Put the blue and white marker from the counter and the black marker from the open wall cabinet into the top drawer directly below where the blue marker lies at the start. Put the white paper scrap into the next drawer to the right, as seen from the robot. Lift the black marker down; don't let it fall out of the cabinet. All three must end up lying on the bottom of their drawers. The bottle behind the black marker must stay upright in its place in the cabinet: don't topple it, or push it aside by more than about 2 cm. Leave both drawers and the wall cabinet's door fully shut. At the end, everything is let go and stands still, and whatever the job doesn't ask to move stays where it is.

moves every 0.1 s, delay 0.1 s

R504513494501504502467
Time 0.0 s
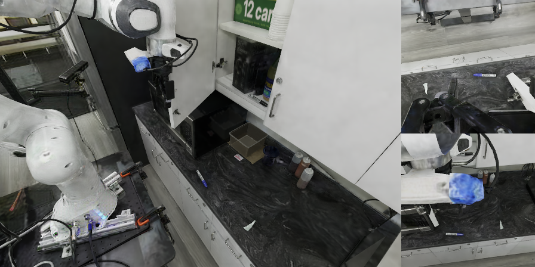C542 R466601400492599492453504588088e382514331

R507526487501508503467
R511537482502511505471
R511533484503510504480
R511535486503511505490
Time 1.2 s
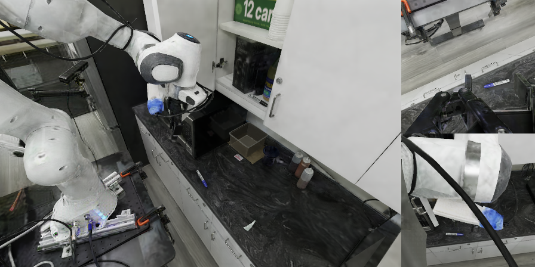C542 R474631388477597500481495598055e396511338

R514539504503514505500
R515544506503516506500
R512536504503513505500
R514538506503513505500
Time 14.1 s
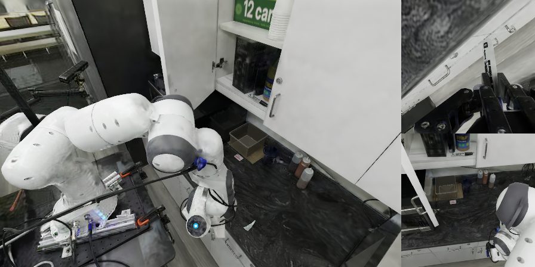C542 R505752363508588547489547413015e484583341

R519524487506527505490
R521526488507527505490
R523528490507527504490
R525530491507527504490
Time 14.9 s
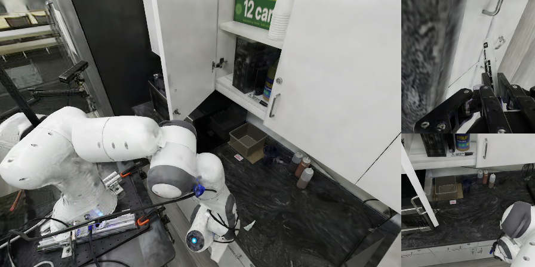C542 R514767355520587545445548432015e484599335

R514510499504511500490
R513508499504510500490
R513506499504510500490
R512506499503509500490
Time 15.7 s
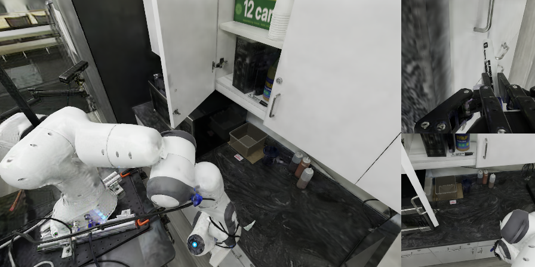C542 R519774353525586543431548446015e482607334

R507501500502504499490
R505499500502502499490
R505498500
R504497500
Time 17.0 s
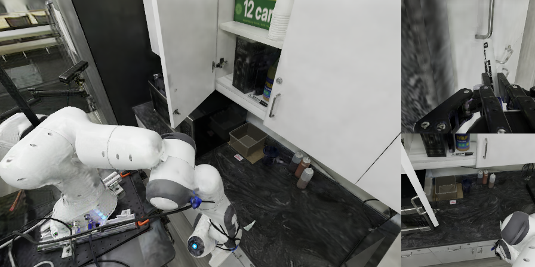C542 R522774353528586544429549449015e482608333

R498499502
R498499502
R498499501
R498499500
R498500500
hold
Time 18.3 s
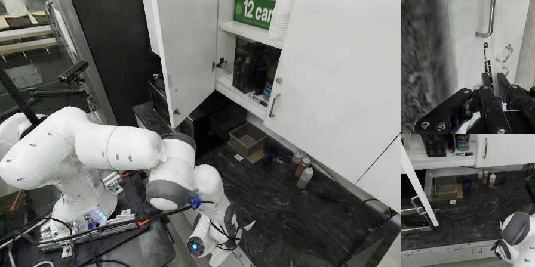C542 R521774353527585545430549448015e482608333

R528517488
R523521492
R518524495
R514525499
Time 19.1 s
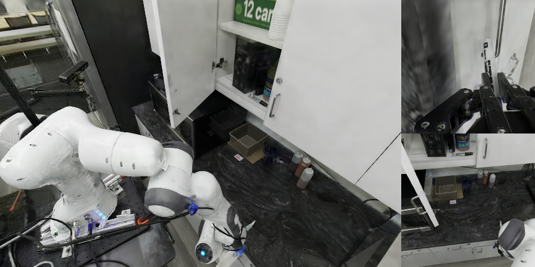C542 R529781351528584546430551450015e480617333

R487514484498500503490e498509509
R478511477498500505490e500503505
R469510470498499506490
R461510465497499508490
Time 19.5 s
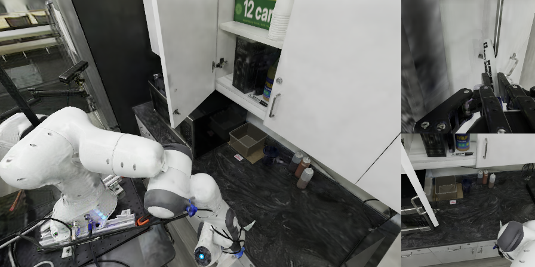C542 R527782350528583548431552450015e479619332

R455508462496499509490
R452506461497500510490
R451504462497500509490
R452502463498500509490
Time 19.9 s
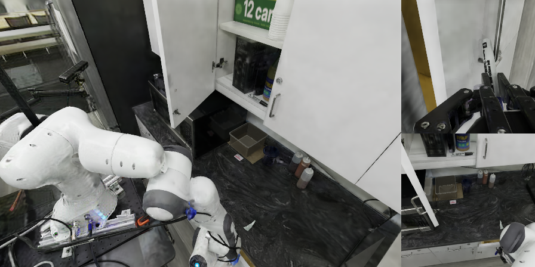C542 R518784342523585548430549448015e479618330

R454502463498500508490
R455502464497499508490
R456502465497499508490
R461502469497499507490
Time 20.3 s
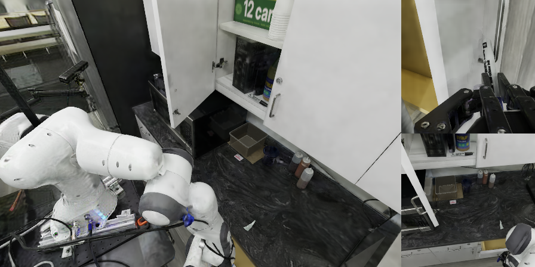C542 R510783335520585548428546448015e479616326

R466502472497499506490
R474502478497499505490
R480502483497499504490
R491491490494499508490
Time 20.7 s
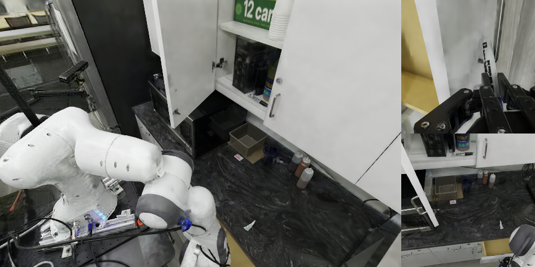C542 R502784330516586548426543448015e479615324

R499479496491499512490
R498459502490498517490
R497442508490498519490
R493427515493497519490e516424544
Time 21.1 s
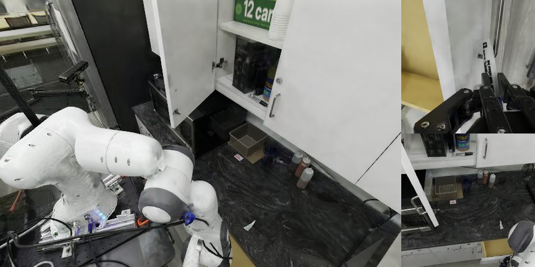C542 R501778331505589545423532445015e481607329

R488417518495498519490e511417543
R486428524497499514490
R487442529498500510490
R488456535499501506490
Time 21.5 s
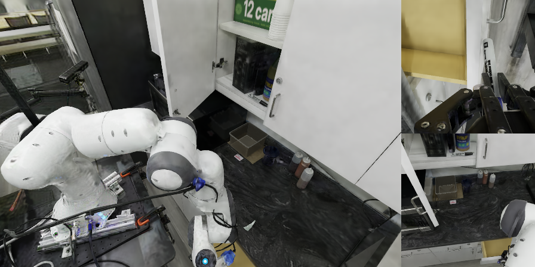C542 R498759339491590543421520442015e484591338

R492471528499501504490
R497480533
R500485536499502501490
R503488541499502499490
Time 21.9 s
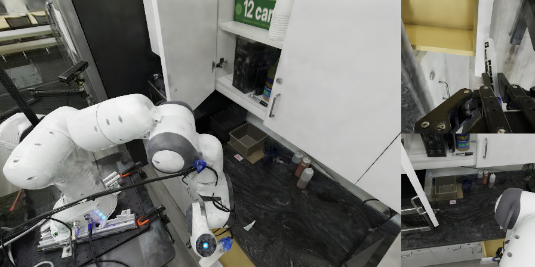C542 R495754348487589545421519441015e484584343

R505491532498503499490
R504492533497502498490
R503493534497502497490
R502493539498502496490
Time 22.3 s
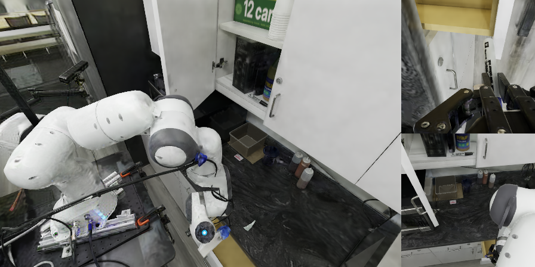C542 R494752362488587548421521442015e483582347

R502494531497502497490
R499496531497501497490e497495523
R497497532498501496490
R494499536498501495490
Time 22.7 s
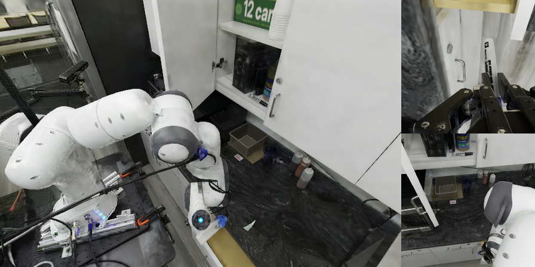C542 R492751374490586550421524443015e483582350

R495500528498501496490
R491503528498501496490
R489507530498501495490
R485510533499501495490
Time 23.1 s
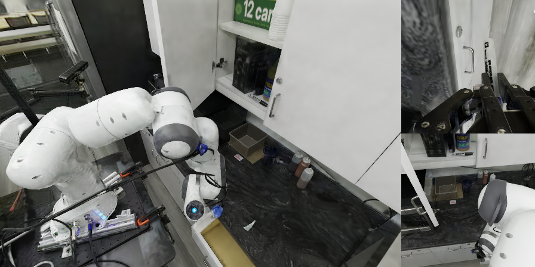C542 R489751386494585553422529444015e483583354

R486511526498501496490
R485514527499501496490
R486516529499501496490
R486519535500501495490
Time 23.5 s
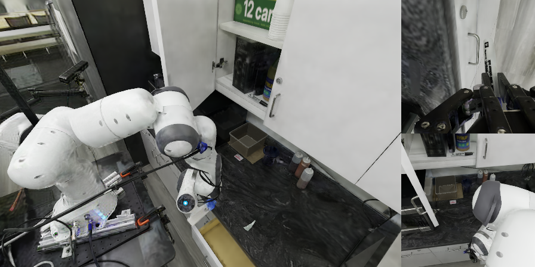C542 R482752395497584554424533445015e482585358

R490518529500501495490
R491524530501501494490
R492528530502501493490
R491532531502502493490
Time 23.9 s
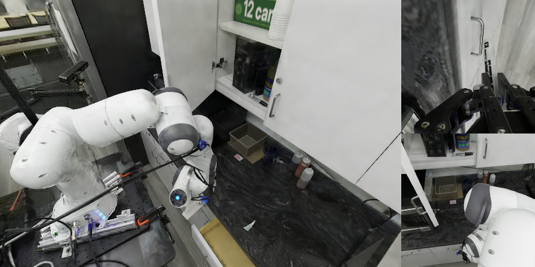C542 R477756406500582558425538446015e481590363

R493530525501502494490
R494531522500502495490
R497529518500501495490
R499527516500501495490
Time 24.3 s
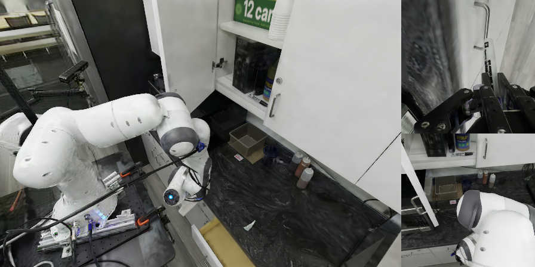C542 R473762413504580560427544447015e480596367

R500525513500502495490
R501523511499502496490
R501521508499502496490
R502518507499502497490
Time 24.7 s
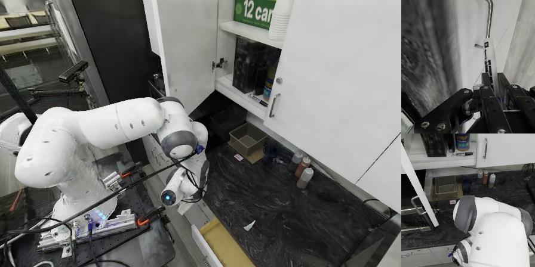C542 R471766417506578562428547448015e479601369

R502517506499502497490e491513520
R502516506498501497490e490512521
R501517506498501497490
R502516503498501497490
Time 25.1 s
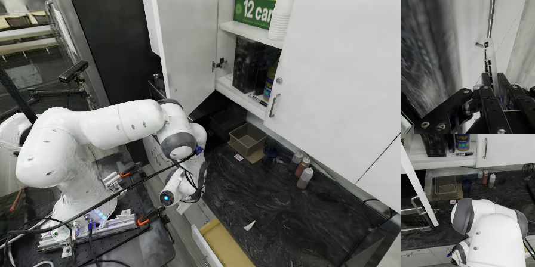C542 R470768420507577563429548449015e478604371

R504514500498501497490
R505512496497501497490
R506511495497502498490
R506510495497502498490
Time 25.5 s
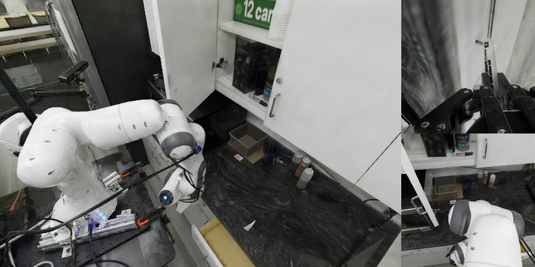C542 R469769421508577563429549449015e477605373

R506510495497501498490
R504509497
R502506499
R500503500
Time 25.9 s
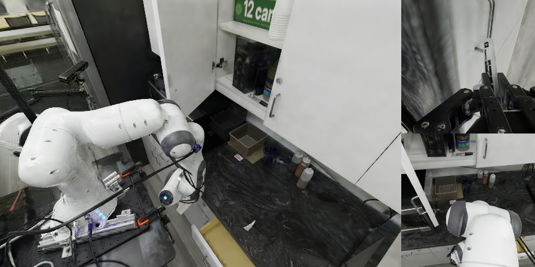C542 R471771420510578562430549449015e476606374

hold
hold
hold
hold
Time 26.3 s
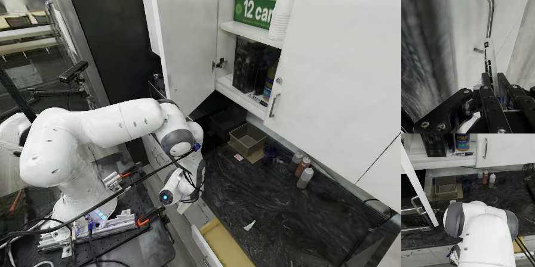C542 R471772420510579561430549448015e475606376

hold
hold
hold
R508504500
R516509500
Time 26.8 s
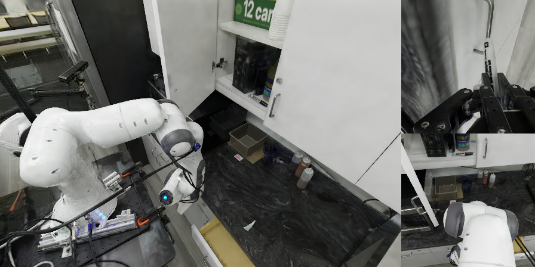C542 R471772420510579561430549448015e475606376

R520515500
R519519500
R513521501
R508522502
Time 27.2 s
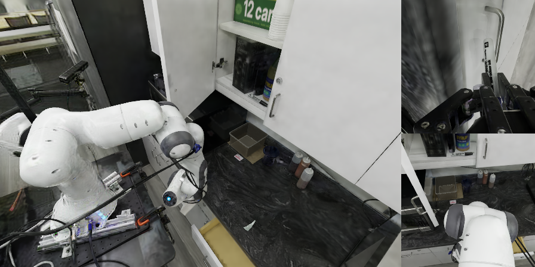C542 R477774420512577562429551451015e475609375

R505521502499498502490e491520508
R503521503498498502490e490519510
R497519500498497502490
R492516498498496502490
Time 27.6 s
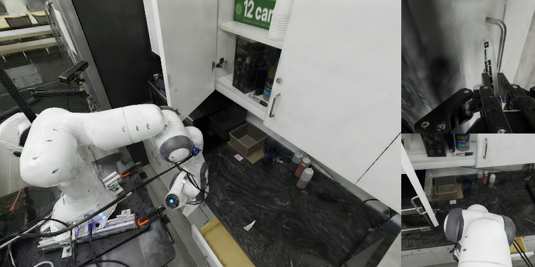C542 R480779421513577562428551452015e474613375

R483513492497496503490
R476510486496497504490
R469507480495497505490e496499509
R460507474493497507490e496497510
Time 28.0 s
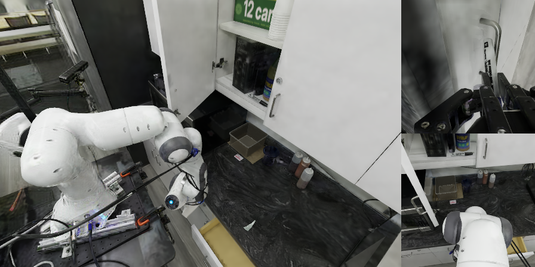C542 R478781420512578562428550451015e473615376

R453507469492498508490
R448506466491498509490
R447504464491498509490
R447502464491498508490
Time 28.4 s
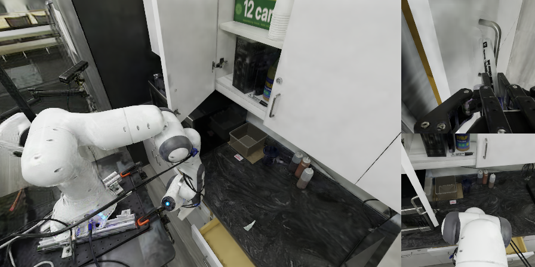C542 R470782415508580559426545450015e472615377

R449501464491498508490
R451500465492498507490
R452500466492497506490e496495511
R453499467492497506490e495496512
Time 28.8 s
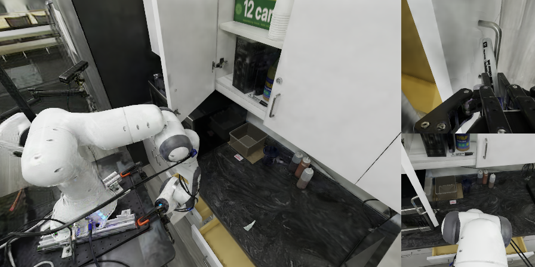C542 R459783407504583555423538449015e472615377

R459499471493496505490
R464498474494496504490
R473498480495497503490
R480498485496497502490
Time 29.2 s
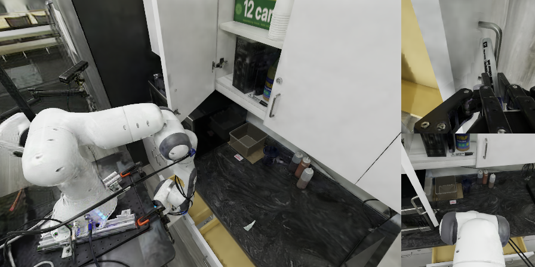C542 R451783402501585552422533447015e472615378

R490486492493497506490
R498475498491497510490
R503455501489496513490
R505437505489494514490e508436508
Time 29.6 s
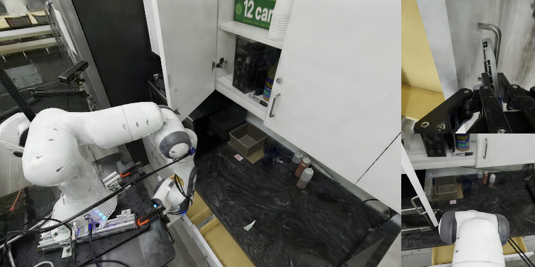C542 R450782400497588548420526446015e472612379

R507421507492491512490e509422502
R508411506494489509490
R506429503497492506490
R511446500500487499490
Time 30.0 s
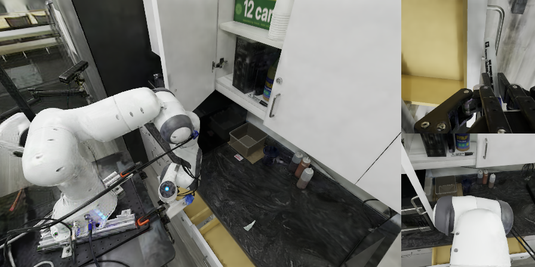C542 R452765402484591539422512439015e474597381

R516462498503482493490
R521475497505478489490
R527482498506475486490
R526487497507474485490
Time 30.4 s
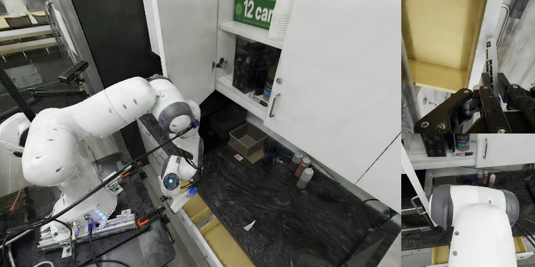C542 R457756402483591538432517429015e474586381

R521490496506473485490
R518491497506472486490
R517491497506472486490
R518491498506472485490
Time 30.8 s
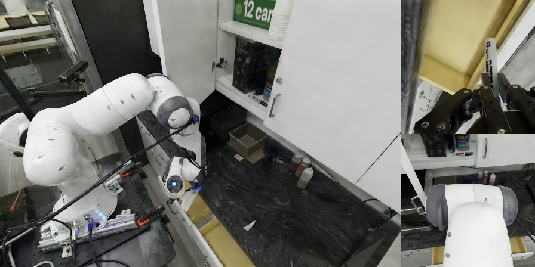C542 R465755401488590541453531417015e473584383

R520491498506472485490
R513491498504479489490
R512492499503480490490
R511492500503481491490
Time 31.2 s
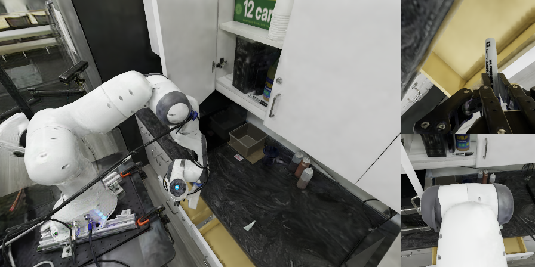C542 R471755401491590544478541412015e471584385

R511493500503481491490
R509493500503485493490
R508494500502487494490
R508494500502487494490
